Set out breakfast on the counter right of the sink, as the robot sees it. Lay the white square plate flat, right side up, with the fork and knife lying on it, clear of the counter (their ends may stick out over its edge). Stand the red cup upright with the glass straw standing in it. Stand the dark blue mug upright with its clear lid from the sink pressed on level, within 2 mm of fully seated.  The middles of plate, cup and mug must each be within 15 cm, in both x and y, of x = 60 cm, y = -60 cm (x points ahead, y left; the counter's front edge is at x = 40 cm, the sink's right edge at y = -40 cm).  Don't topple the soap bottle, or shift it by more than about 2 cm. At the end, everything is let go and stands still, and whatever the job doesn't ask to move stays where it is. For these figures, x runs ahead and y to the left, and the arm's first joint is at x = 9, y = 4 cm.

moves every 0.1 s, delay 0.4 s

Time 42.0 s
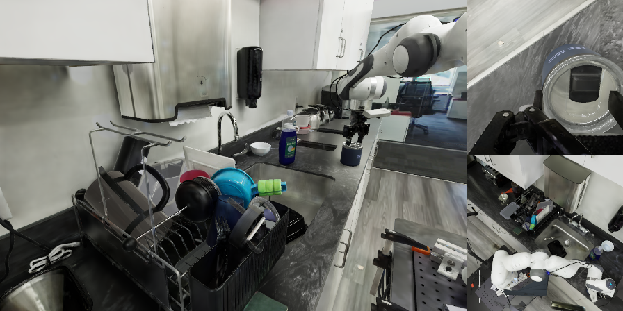C520 R643588518500600499407499463071e626488405

R500499495
R500488495
R497482495
R494476494
R494477494
R495478494
R497482492
R498484491
R499490491
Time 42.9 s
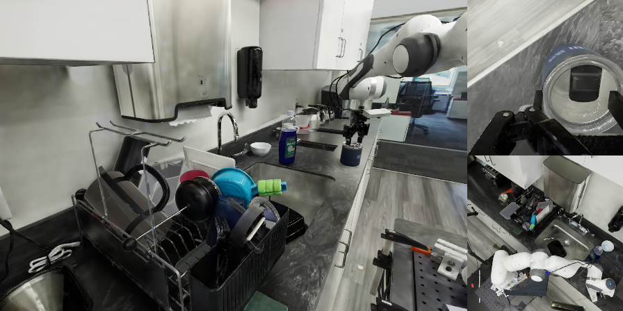C520 R643587518500600499407499463071e626487405

R499495491
R500501490
R501506490
R501509492
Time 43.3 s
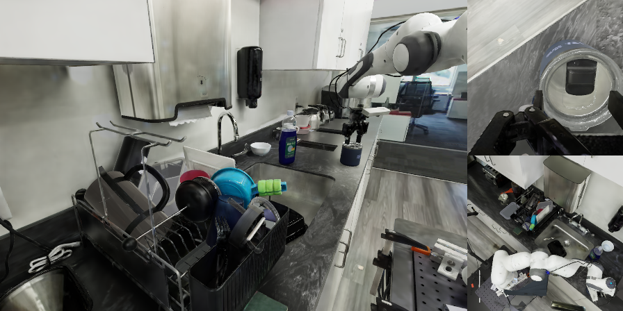C520 R642585519499600500407499463071e626487405

R501513493
R501518493
R502524493
R502524493
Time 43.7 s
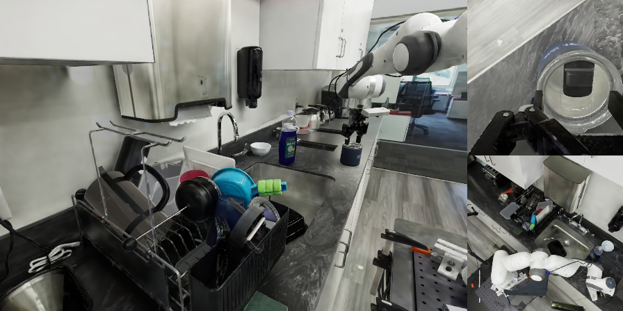C520 R641586518499600499407499463071e626487405

R502523493
R502523493
R502523493
R502523493
R502523493
R502523493
R502523493
R501509494
R501494496
R498473495
R495451495501501499500
R476443480501498499500
R460442463501496499500
R444453444500494499494
R435464431499493499494
R433471425500493498493
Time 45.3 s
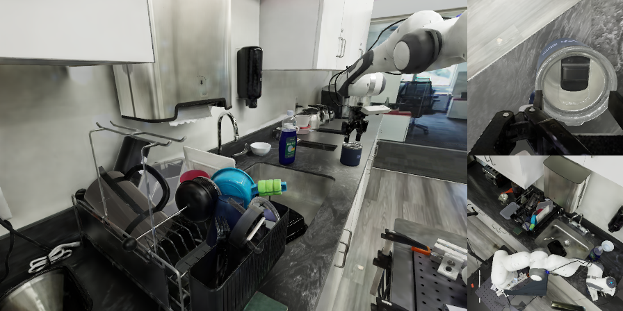C520 R640581519499600500407499463071e625484403

R435474424502493499500
R438475423503493499495
R440475423503493500500
R441474424503493500495
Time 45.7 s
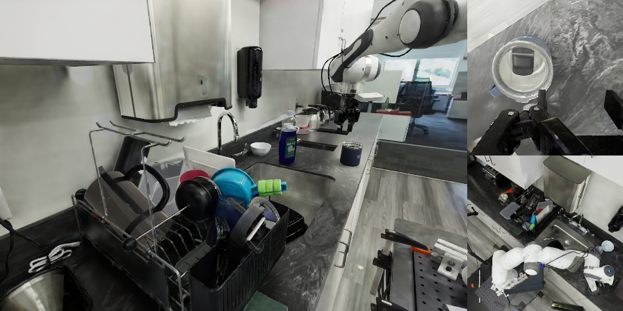C520 R623568510498600500410498456064e620471394

R442474426504493500500
R442475428504492500495
R442476429504492500500
R442476431505493500495
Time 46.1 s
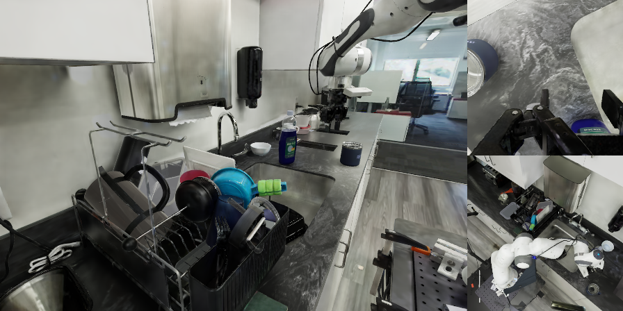C520 R601562492498600500414498449059e615457379

R443477433505493500500
R443477434505493500495
R444477435505493500500
R444477436505493500495
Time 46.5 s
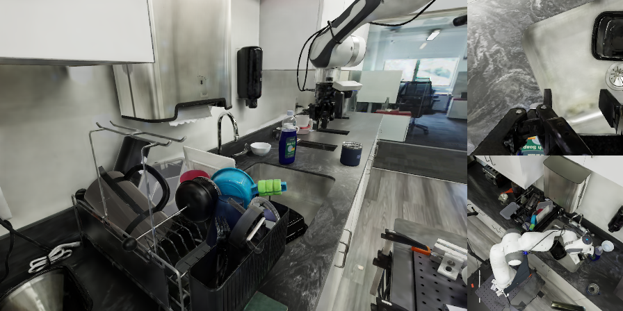C520 R580554473497600500420498441053e615449366

R445478437504493500500
R445478438504493500494
R446479439503493500500
R447479439503493499494
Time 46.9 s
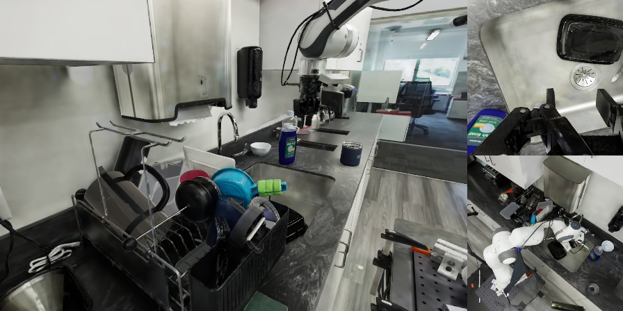C520 R558548455497600502425498434048e616444355

R447479440503493499500
R446481442503494499500
R444483444503494499500
R442488446502496498500
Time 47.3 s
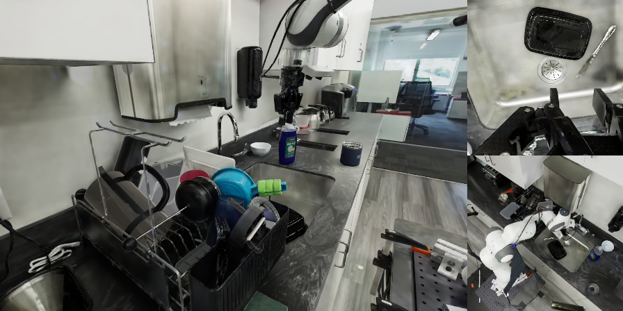C520 R537541438494600504432499427041e616442348

R440493448502497498500
R436501451502499498500
R433508454502500498500
R433513457502501497500
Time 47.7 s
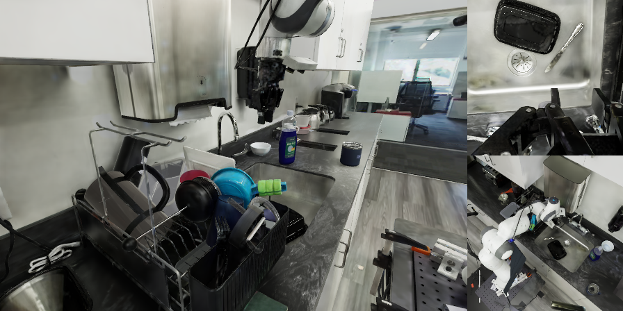C520 R517536419493600504438499422039e613442344

R433515459502501497500
R443513468501501497500
R453511475501502498500
R472506490502502498500
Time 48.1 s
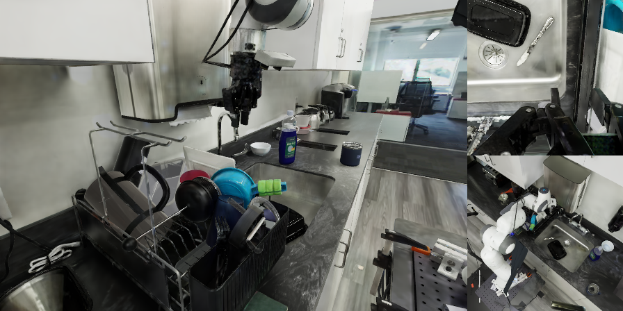C520 R497535401492600505441499420039e607443344

R487502499502502498500
R497499504502502498500
R501498505502502498500
R503498504503501498500
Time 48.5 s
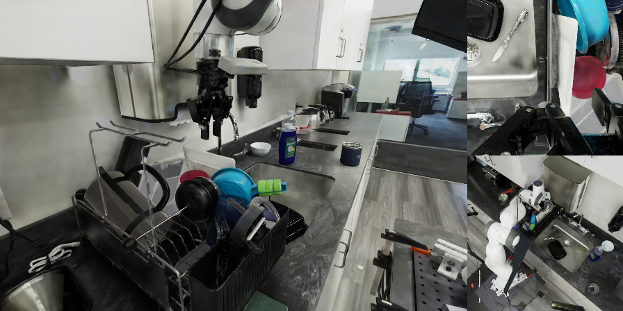C520 R480539388493600504441499419039e596448346

R503499504503501498500
R503500503
hold
hold
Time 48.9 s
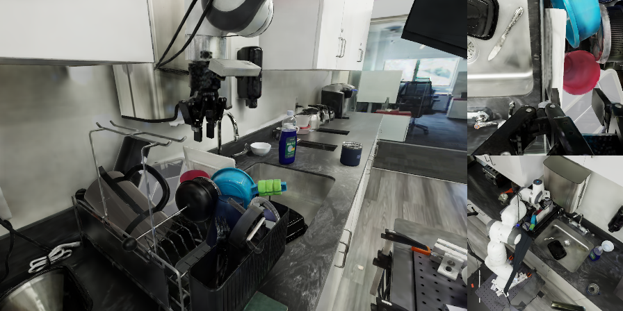C520 R477539388493600504440499420039e593449347

hold
hold
hold
hold
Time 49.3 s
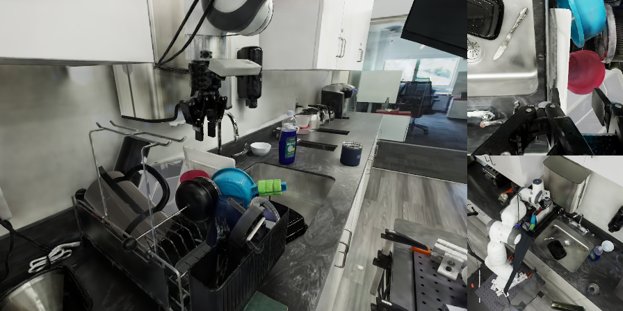C520 R478539389495600506440502420039e593449347

hold
hold
hold
hold
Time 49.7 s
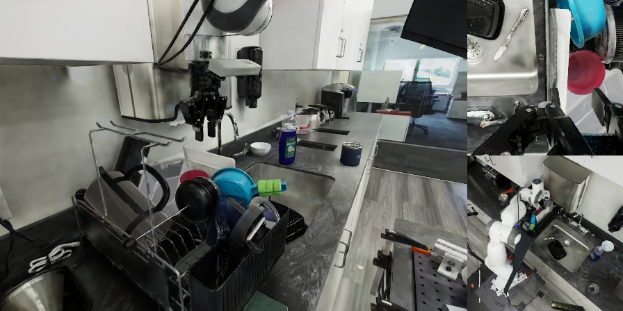C520 R478539388495600506440502420039e593449347

R500508501499500501500
R500517502498499502500
R500525503
R499531503498499503500
R498531502498499503500
R498528502498498503500
R497524501498498503500
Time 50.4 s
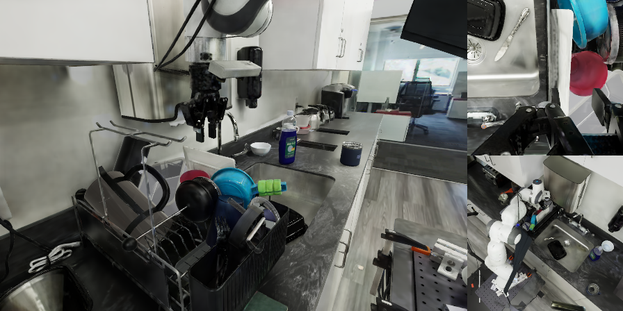C520 R478541389495600506439502420039e593450347

R497521501499498504500
R497515501499498504500
R499509500499498503500
R499504500499498503500
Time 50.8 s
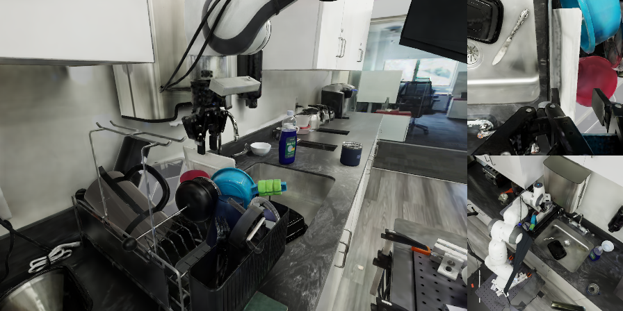C520 R478549390496600505439502421039e591451348

R499502500499498503500
R499501500499498503460
R499502500499498503460
R500502500499499503463
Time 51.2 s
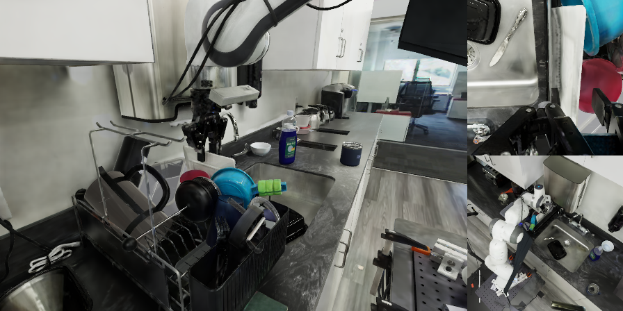C520 R478553390496600505439502421039e589452349

R501501499499499502473
R502500498499500501482
R502498497499500501491
R503489494
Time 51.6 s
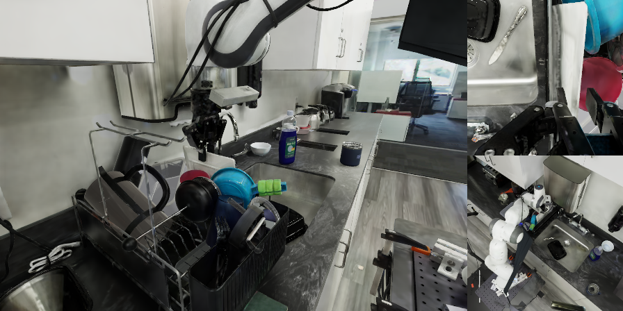C520 R477554390494600505440501420023e589452349

R506481492
R512473489
R518466487
R520455488
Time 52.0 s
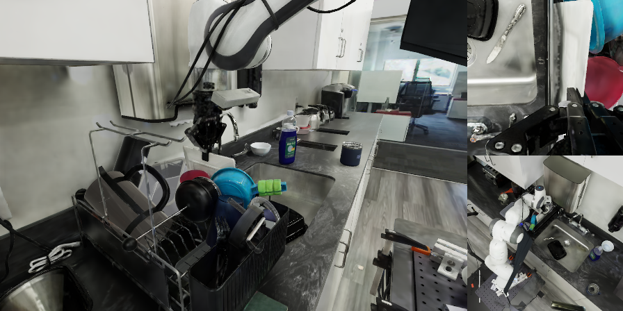C520 R478555391493600504440499420004e590452349

R521446490
R519438495
R516434498
R512437501
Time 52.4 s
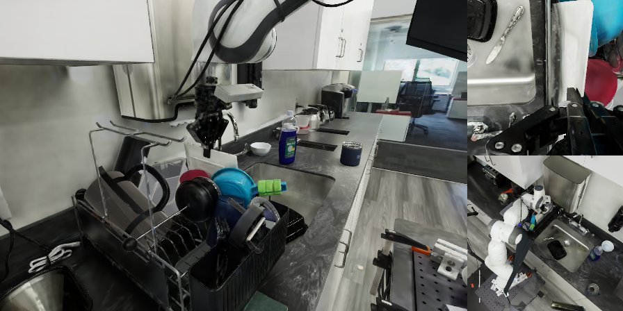C520 R479551389492600504440498420004e593450348

R508441502
R504457503
R502472505
R501484504
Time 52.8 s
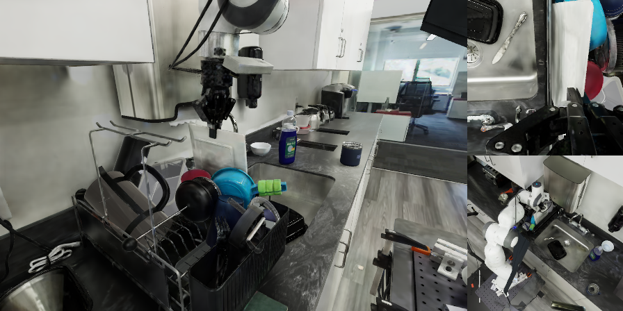C520 R484536387491600504440498420004e600446344

R500490503
R499491503
R499490503
R498491503
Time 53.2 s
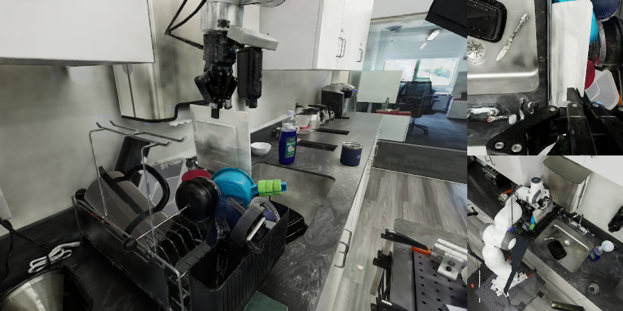C520 R486526387491600504440498420004e603444342

R497493503
R497497502
R497501502
R498503501
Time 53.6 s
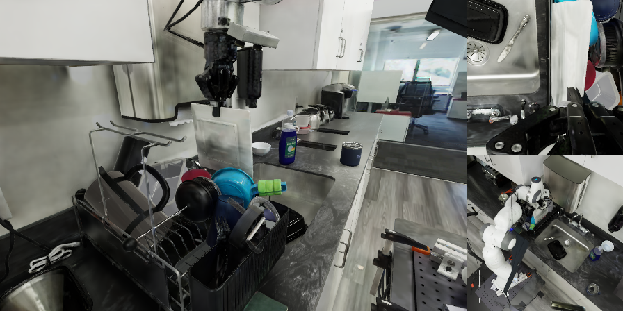C520 R486524387492600504440498420004e603444342

R499503501
hold
hold
R501498501
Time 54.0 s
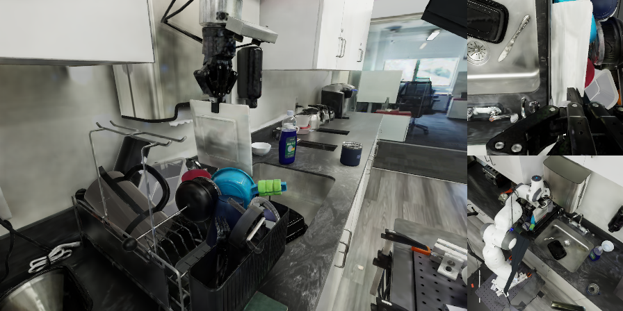C520 R485523387492600503440498420004e603445343

R501498501
R501499500
hold
hold
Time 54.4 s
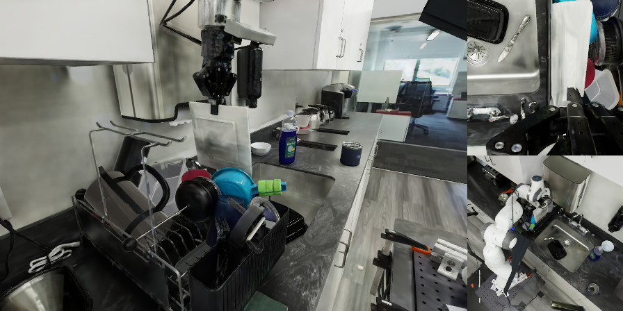C520 R485524388493600503440499420004e602445343

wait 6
R514500508503500498496
R526500516506500495496
R545502529510501492496
R560502537513501489496
R569506542515501488496
R572509543516501487496
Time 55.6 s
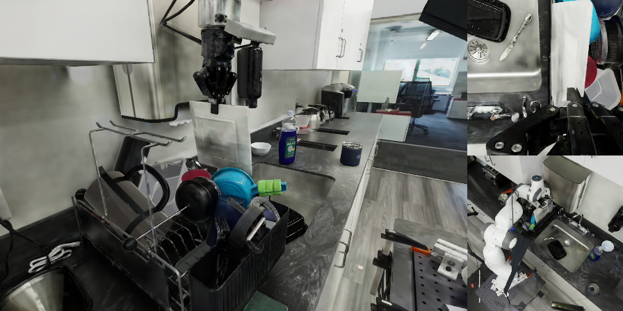C520 R486523389494600505441501419004e602445343

R571517543516501487496
R568524543517501487496
R563532543517501487496
R557538544517500488496
